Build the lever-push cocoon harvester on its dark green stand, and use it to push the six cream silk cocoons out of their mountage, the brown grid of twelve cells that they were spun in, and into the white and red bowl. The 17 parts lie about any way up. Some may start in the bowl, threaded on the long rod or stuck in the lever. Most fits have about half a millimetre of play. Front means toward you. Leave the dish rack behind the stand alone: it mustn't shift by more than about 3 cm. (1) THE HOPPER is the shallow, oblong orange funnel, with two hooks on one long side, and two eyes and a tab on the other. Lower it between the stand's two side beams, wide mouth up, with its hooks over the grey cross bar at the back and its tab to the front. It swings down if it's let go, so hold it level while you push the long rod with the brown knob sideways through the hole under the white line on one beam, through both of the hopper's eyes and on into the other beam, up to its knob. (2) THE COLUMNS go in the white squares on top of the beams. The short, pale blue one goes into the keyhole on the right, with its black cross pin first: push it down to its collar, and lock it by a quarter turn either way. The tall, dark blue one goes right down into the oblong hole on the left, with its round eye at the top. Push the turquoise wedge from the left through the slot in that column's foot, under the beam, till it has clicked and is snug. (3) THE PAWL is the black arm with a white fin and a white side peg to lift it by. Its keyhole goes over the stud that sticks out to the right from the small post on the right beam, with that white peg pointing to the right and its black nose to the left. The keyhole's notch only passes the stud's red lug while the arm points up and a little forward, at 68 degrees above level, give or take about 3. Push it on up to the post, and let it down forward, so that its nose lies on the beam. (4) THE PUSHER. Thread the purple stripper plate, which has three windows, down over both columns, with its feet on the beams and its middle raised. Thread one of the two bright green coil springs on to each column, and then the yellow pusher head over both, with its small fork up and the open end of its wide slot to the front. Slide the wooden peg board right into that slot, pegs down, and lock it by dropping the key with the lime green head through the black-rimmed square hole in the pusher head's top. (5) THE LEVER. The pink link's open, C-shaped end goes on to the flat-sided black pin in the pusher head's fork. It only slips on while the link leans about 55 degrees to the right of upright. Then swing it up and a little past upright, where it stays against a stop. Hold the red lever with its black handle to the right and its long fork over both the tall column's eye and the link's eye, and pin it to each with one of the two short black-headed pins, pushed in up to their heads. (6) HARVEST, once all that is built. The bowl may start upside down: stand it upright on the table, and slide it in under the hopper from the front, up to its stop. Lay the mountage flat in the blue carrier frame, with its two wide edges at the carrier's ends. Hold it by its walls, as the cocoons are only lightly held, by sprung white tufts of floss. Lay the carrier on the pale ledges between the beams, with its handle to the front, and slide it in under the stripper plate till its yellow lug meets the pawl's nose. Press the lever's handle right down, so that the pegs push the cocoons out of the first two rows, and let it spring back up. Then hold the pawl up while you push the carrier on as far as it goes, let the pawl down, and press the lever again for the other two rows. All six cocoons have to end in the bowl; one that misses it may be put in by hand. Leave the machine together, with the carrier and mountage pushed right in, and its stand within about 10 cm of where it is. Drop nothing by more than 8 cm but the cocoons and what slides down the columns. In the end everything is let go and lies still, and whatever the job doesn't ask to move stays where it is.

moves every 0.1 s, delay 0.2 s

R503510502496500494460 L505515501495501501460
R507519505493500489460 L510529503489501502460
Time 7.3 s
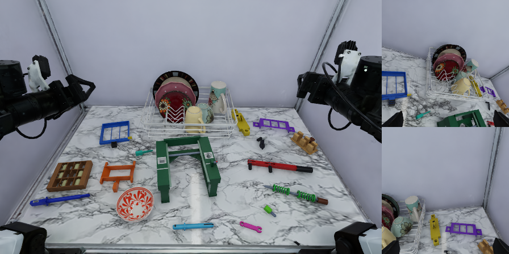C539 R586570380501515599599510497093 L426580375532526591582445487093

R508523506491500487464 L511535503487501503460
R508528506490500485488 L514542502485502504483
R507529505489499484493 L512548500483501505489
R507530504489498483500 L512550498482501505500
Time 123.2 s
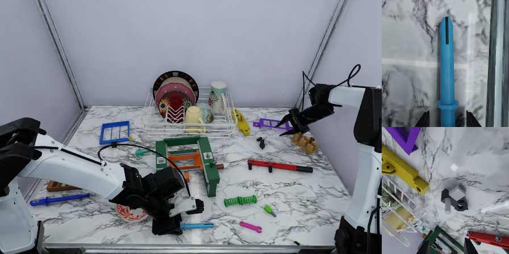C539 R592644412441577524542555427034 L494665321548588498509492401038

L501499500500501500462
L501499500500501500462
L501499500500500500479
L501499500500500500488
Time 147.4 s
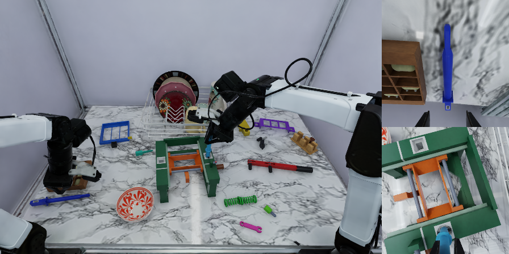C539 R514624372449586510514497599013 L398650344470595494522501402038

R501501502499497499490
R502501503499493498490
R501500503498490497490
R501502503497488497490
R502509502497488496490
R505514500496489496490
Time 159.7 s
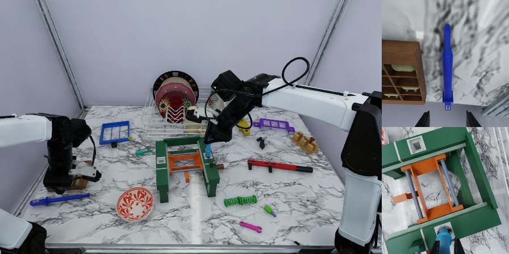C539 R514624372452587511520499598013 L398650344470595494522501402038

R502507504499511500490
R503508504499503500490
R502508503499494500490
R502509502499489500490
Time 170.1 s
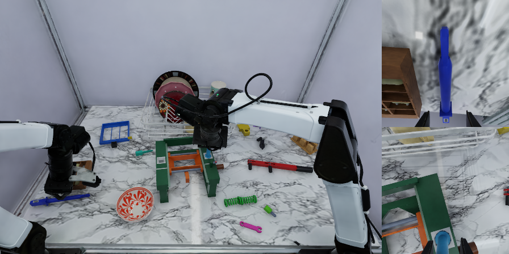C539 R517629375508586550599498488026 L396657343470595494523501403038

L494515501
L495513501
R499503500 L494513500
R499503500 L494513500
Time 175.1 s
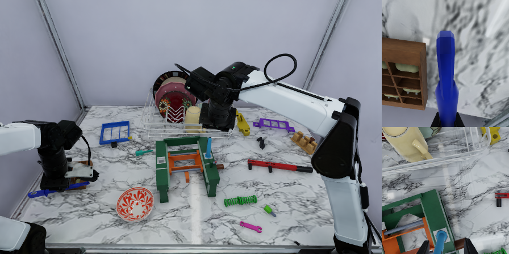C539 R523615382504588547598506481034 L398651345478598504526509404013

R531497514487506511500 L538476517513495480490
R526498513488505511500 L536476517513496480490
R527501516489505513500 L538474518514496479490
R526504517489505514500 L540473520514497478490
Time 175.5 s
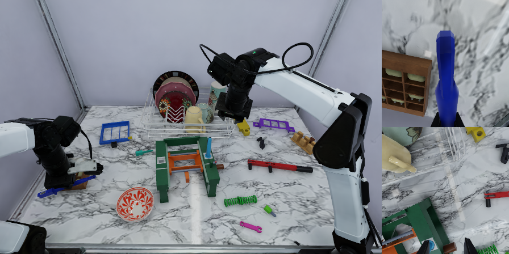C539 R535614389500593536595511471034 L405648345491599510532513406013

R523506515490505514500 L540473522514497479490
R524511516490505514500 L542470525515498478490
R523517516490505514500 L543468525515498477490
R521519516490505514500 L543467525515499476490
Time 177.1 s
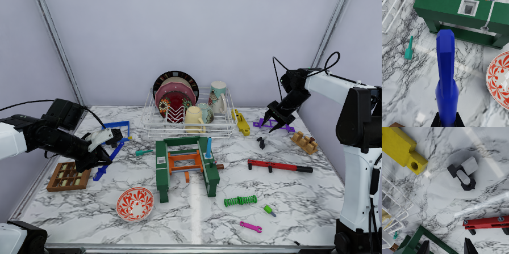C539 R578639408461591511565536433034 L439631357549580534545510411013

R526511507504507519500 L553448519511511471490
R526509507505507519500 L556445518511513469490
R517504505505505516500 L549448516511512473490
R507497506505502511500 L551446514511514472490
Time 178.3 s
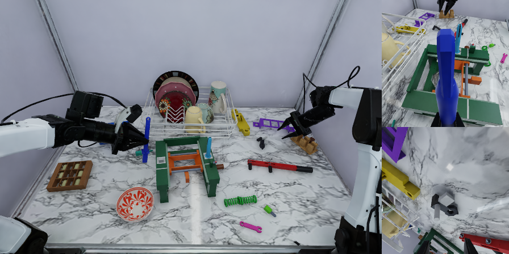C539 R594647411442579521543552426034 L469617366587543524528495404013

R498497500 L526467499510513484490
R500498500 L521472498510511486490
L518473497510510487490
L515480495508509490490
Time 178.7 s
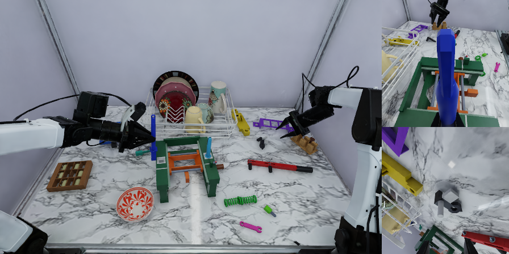C539 R593646411440577521543553427034 L474615367592535519522494403013

L512486493507508491490
L510491492505507493490
L510492492505507493490
L510491493505506494490
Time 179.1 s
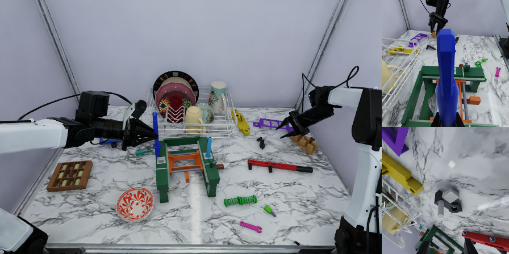C539 R593646411440577521543553427034 L475614368594530518520497402013

L509490493505506494490
L509491493505506494490
L509490493505506494490
L509489494504506494490
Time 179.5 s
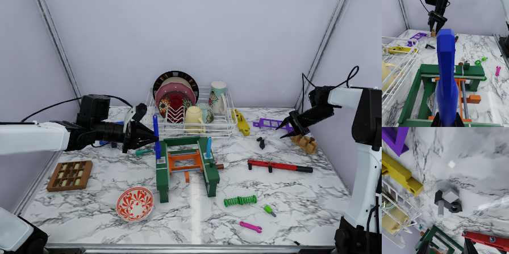C539 R593646411440577521543553427034 L476616368594530518519497402013

L509487494505506494490
L509485494505506494490
L509485493505506494490
L508485493504506494490
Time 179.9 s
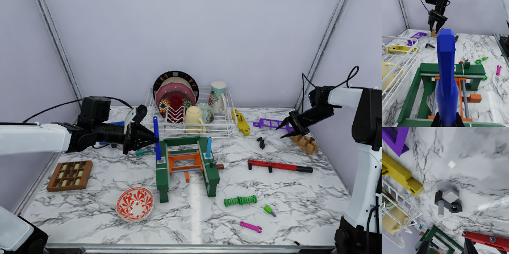C539 R593646411440577521543553427034 L476617368594529518519497402013

L507487493504506495490
L505490496503504496490
L503494498502502498490
L501497500
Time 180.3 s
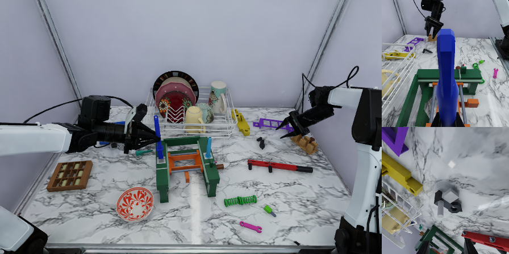C539 R593646411440577521543553427034 L477615367596525515515499401013

hold
hold
hold
hold
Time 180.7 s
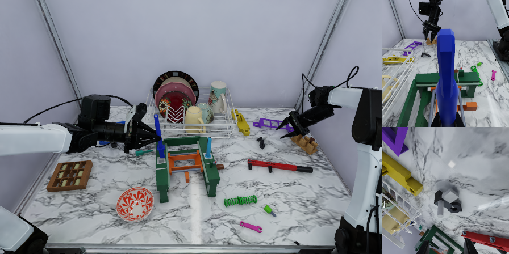C539 R593646411440577521543553427034 L478614366596524513513500401013

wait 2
L498503502
L497506503499499502490
L497506503
L497508502
L497510501499499503490
L497508501
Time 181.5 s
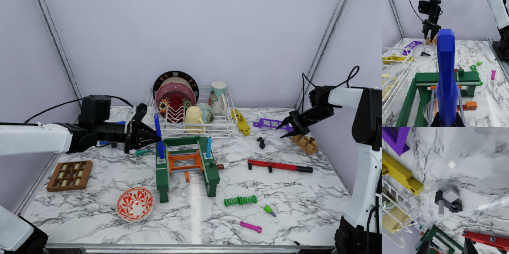C539 R593646411440577521543553427034 L478614366596524513513499401013

L497507501
L497507502
L497506502
L497506502
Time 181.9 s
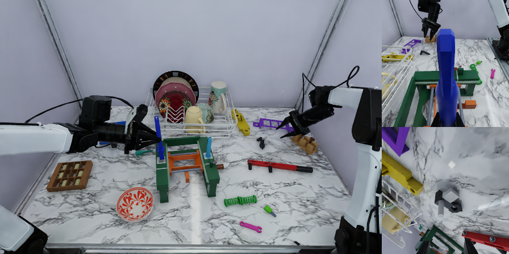C539 R593646411440577521543553427034 L478615366596525513513499401013

L497505502
L497504502
L498503502
L498502503
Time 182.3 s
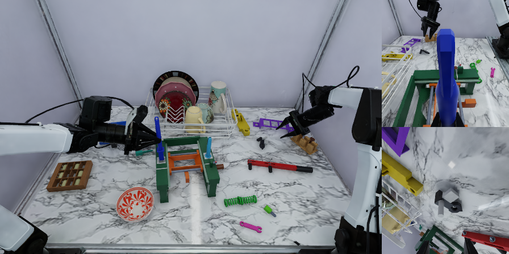C539 R593646411440577521543553427034 L478616366596526512513499401013

L499502502
L499501501
hold
hold
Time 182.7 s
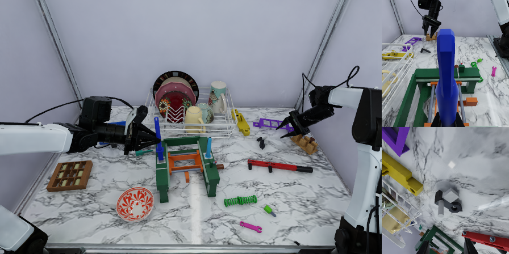C539 R593646411440577521543553427034 L477616366595527513514499401013

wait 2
L500500500
L500501501
L500502501
L500503501
L500503500
L501503500
L501502501
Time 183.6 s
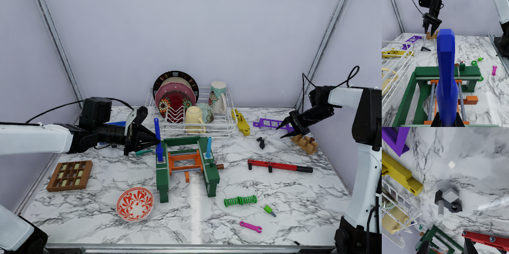C539 R593646411440577521543553427034 L477618366595527514515498401013

L501501502
L501501502
L501502502
L501503501
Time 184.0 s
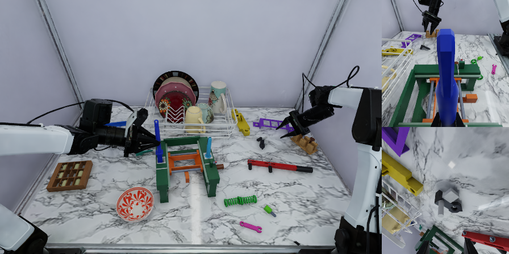C539 R593646411440577521543553427034 L477619366595528513515498401013

L501503501
L501506500
L501509500
L501508500
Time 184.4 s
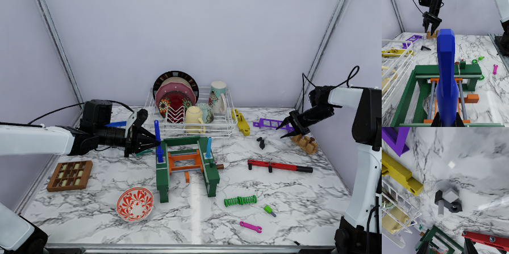C539 R593646411440577521543553427034 L477619367595527514515499401013

L501510500
L500511499
L500511499
L500511499
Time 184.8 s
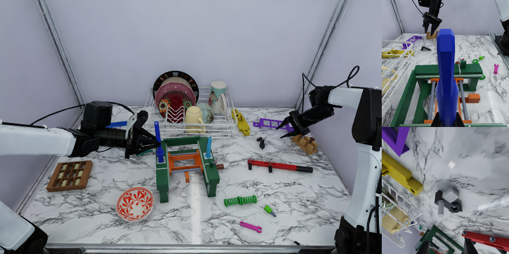C539 R593646411440577521543553427034 L477621367596526514514500401013

L500511499
L500510500
L500511500
L500512499
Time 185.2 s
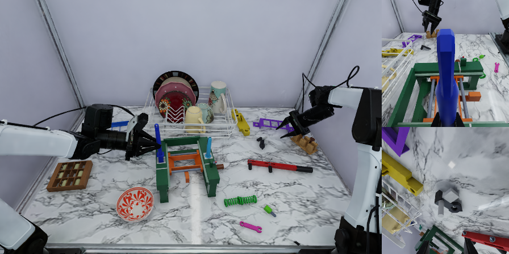C539 R593646411440577521543553427034 L477623367596526514514500401013

L500510499
L500511499
L500511499
L500510499
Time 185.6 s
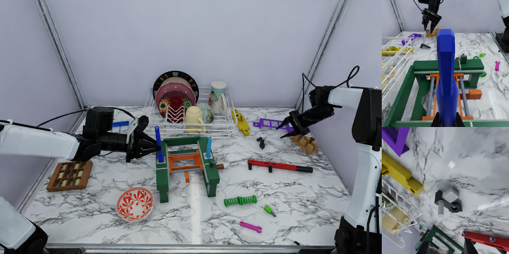C539 R593646411440577521543553427034 L477625367596526514514500401013

L501511499
L501512498
L501511497499501500490
L501512498
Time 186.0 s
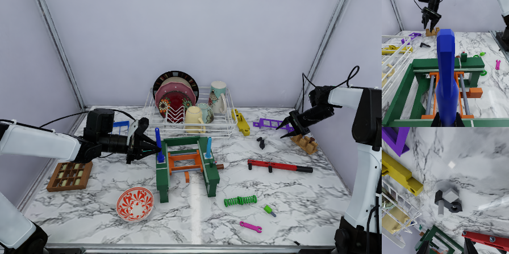C539 R593646411440577521543553427034 L477627367596526514514500401013

L501512498
L501510498
L501506497
L501503497
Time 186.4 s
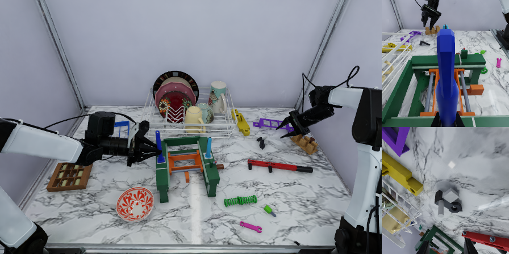C539 R593646411440577521543553427034 L477630367596526514514500401013

L501503497
L501503497
L501503497
L501503498
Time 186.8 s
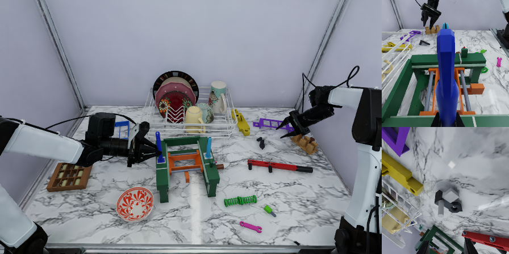C539 R593646411440577521543553427034 L477630367596526514514500401013

L501503498
L501502498
L501502498
L501502498
L501502498
L500502499
L500502499
L500500500500500500490
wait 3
L499500500500500500524
L499500501500500500524
L500500500500500500522
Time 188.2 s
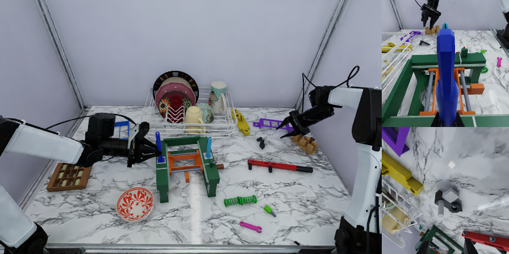C539 R593646411440577521543553427034 L477630367596525514514501401014

L501496500
L501493501
L500493501
L500493502
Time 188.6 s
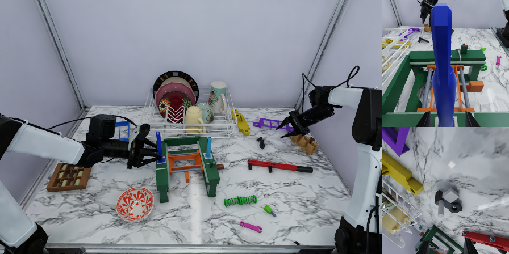C539 R593646411440577521543553427034 L477632366595527513514499401036

L501493501
L501493501
L488490500
L475487500
L464492506501497502500
L458503512500495505500
L466513510498496506500
L472523514496496508500
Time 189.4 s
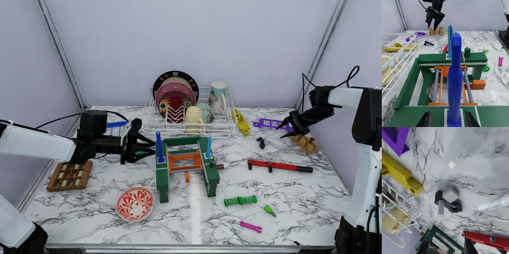C539 R593646411440577521543553427034 L470628369595525517517502402036

L476525520497496509500
L476528528497494510500
L473530532497493511500
L471532532497492512500
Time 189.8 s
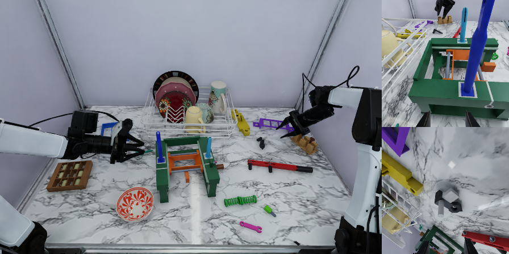C539 R593646411440577521543553427034 L461633373592532522523500403036

L469533532497491513500
L467534530497492514500
L467534526497493514500
L469531522497494513500
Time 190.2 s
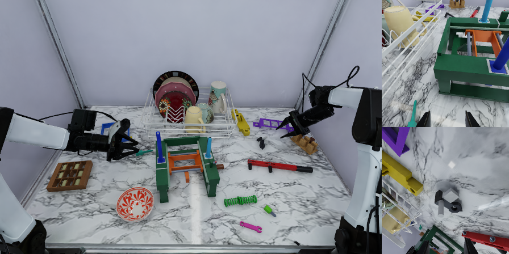C539 R593646411440577521543553427034 L453641382587541527530499405036

L473527518497495511500
L477523514497496510500
L480520512497497509500
L483517510497497508500
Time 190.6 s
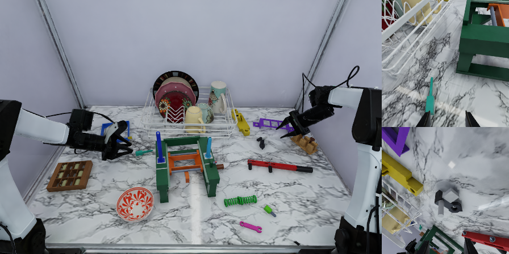C539 R593646411440577521543553427034 L445648387581550531536500407036

L485515508498498506500
L486514507498498506500
L487513507498498505500
L487513508498498505500
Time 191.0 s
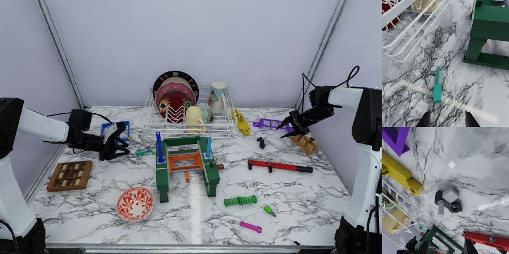C539 R593646411440577521543553427034 L441652389578555532537500407036

L487512509498498505500
L489511508498498504500
L491509506498498504500
L493507505498499503500
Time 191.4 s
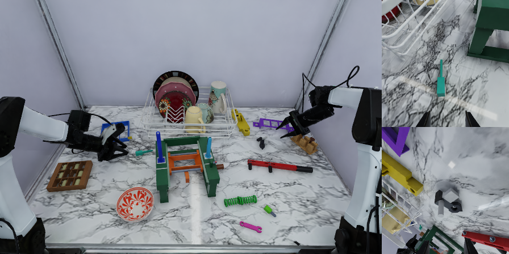C539 R593646411440577521543553427034 L439654390576556532538500408036

L494507504499499503500
L494506505
L494506505
L495505504
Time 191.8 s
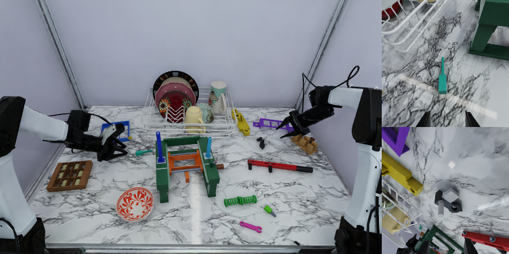C539 R593646411440577521543553427034 L438654390575558532539500408036

L496503503
L498502501
hold
hold
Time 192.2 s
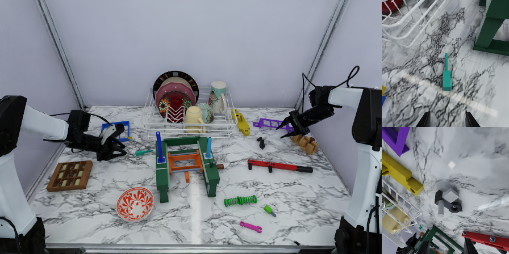C539 R593646411440577521543553427034 L437655391574559532539501408036

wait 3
L511507504499500499500
L520513507499501498500
L522513507
L524511508
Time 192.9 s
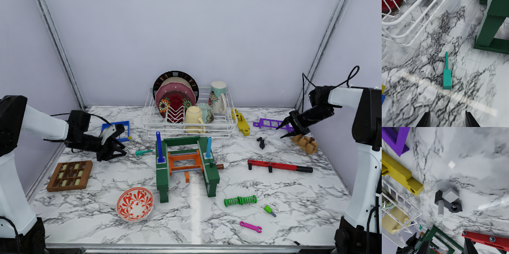C539 R593646411440577521543553427034 L437657392574560532540500408036

L522505510
L519504512503499498500
L518505511
L516503509
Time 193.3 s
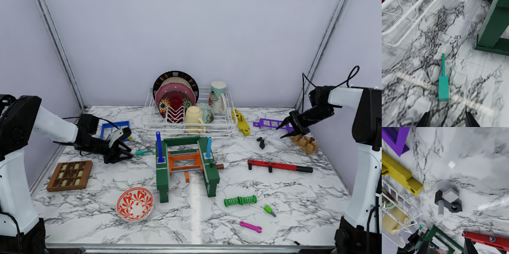C539 R593646411440577521543553427034 L442662393575560529538498408036

L514501509
L513499508
L513500508
L513501506
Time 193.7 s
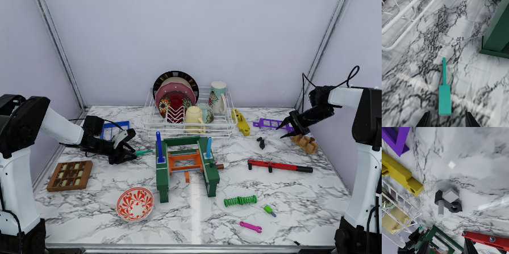C539 R593646411440577521543553427034 L445664394575559530539498408036

L513501505
L511499505
L508497504
L507497504
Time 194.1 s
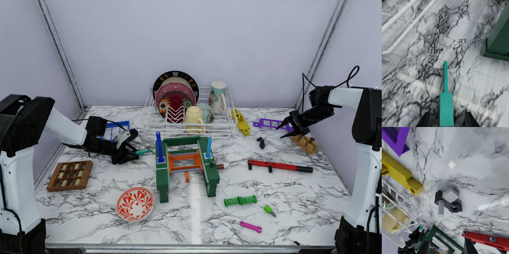C539 R593646411440577521543553427034 L447666395575559530539498408036

L507497502
L507497502
L506498502
L504498501
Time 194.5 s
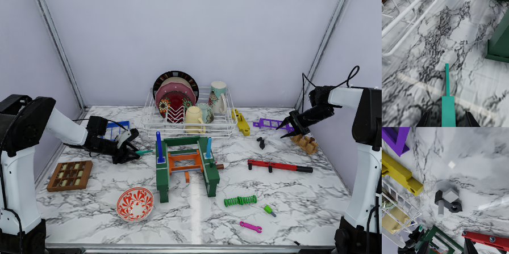C539 R593646411440577521543553427034 L448665396575559531539499408036

hold
hold
hold
hold
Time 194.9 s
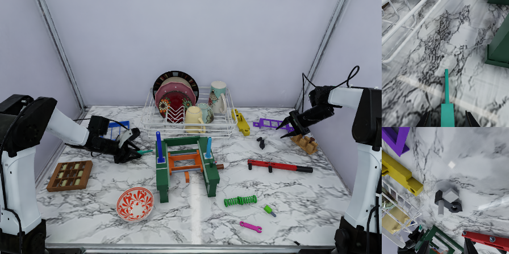C539 R593646411440577521543553427034 L449665396575558532539499408036

hold
L500501499499500501464
L500501499499500501464
L500501499499500500480
L500500499499500500490
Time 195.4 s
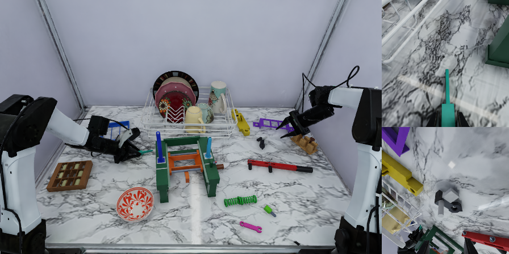C539 R593646411440577521543553427034 L449665397575558532539499408011

L500500499499500500490
L500500499499500500490
hold
hold
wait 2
